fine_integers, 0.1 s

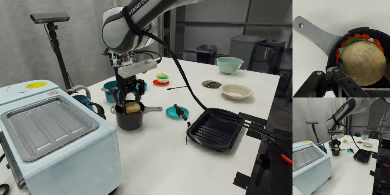R 680 35 82, -16 4 -99, 33 94 -2, 61. Camera 294 502 435, 50 -74 -46, -84 -55 -3
67983,3514,8179,-4973,-29336,-173,6092

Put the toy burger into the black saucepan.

68384,3591,6294,-5005,-29572,-376,2046
